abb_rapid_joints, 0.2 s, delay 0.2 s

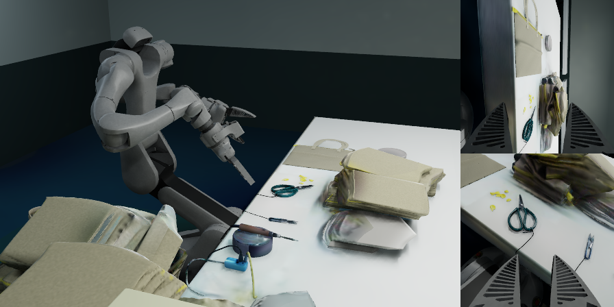R joints -50 -62 -41 -138 115 -60 -63, 477 -105 89, 55 22 -81, 55 -83 14, 63. L joints 154 -17 -14 -163 -98 21 25, 357 256 157, 92 -2 -39, 38 -1 92, 119. Camera 998 -1730 808, -32 88 -34, 94 34 0
T_ROB_R: MoveAbsJ [-49.8,-61.9,-41.1,-138.3,114.7,-60.0,-62.8], vmax, fine, tool0;
T_ROB_R: g_MoveTo 63.2;
T_ROB_L: MoveAbsJ [153.9,-17.0,-14.0,-163.1,-98.3,21.3,25.3], vmax, fine, tool0;
T_ROB_L: g_MoveTo 118.7;

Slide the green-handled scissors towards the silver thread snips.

T_ROB_R: MoveAbsJ [-34.3,-50.1,-52.1,-120.2,117.1,-68.6,-58.1], vmax, fine, tool0;
T_ROB_R: g_MoveTo 51.8;
T_ROB_L: g_MoveTo 118.6;
